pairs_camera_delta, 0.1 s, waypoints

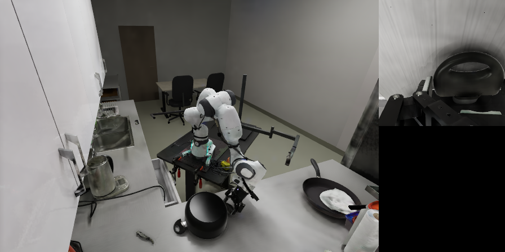R 228 500 1126, -55 81 19, 34 43 -84, 87. Camera 967, 0 -89 -45

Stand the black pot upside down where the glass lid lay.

position x=+0 y=+1 z=+1 rotation rx=-0.3 ry=-0.1 rz=-0.2 grip=+1
